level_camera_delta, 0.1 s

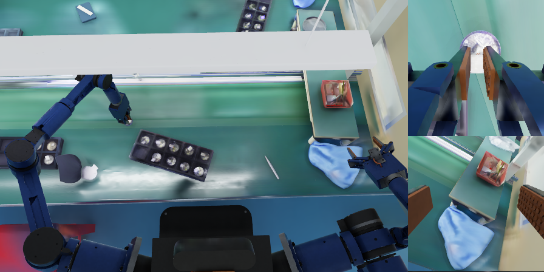R 519 937 351, -5 60 80, 88 -35 32, 75. L -337 1240 578, 1 100 0, 26 -1 97, 12. Camera 1295, 0 93 38, 100 0 0

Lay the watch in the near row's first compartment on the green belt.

R500500500 L481509523500467501488
